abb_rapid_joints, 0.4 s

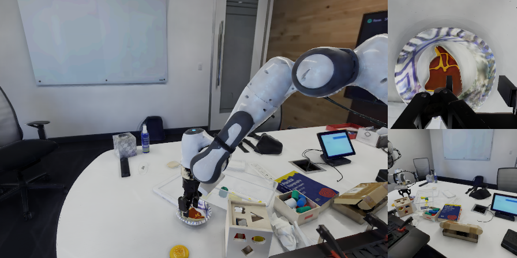R joints 30 58 7 -93 -14 151 7, 517 408 70, 0 1 -100, -63 78 0, 61. Camera -157 618 681, 89 -28 -35, -29 -96 3
MoveAbsJ [30.5,58.0,7.4,-93.5,-14.5,150.9,6.8], vmax, fine, tool0;
g_MoveTo 60.8;

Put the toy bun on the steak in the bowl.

MoveAbsJ [37.5,52.5,7.0,-102.0,-14.4,153.4,14.8], vmax, fine, tool0;
g_MoveTo 85.7;
